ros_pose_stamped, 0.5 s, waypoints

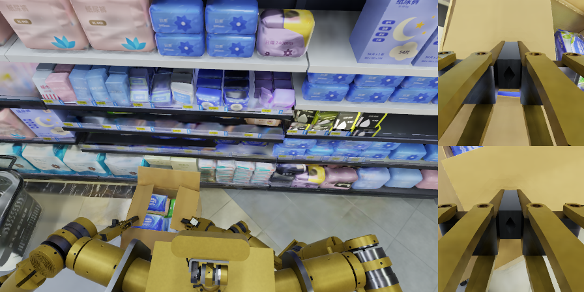R 304 195 322, 36 66 -66, 87 -48 -1, 0. L 305 468 322, 65 -38 -65, -6 -89 46, 0. Camera -130 -27 1728, 56 4 -83, 6 -100 0
right_pose: {position: {x: 0.3036, y: 0.1946, z: 0.3220}, orientation: {x: -0.787, y: -0.461, z: -0.350, w: 0.212}}
right_gripper: {position: 0.0000}
left_pose: {position: {x: 0.3052, y: 0.4680, z: 0.3217}, orientation: {x: 0.908, y: 0.058, z: 0.344, w: 0.232}}
left_gripper: {position: 0.0000}

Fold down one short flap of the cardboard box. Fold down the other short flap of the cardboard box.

right_pose: {position: {x: 0.3047, y: 0.2057, z: 0.3025}, orientation: {x: -0.789, y: -0.462, z: -0.348, w: 0.207}}
left_pose: {position: {x: 0.3066, y: 0.4551, z: 0.3005}, orientation: {x: 0.908, y: 0.058, z: 0.344, w: 0.233}}
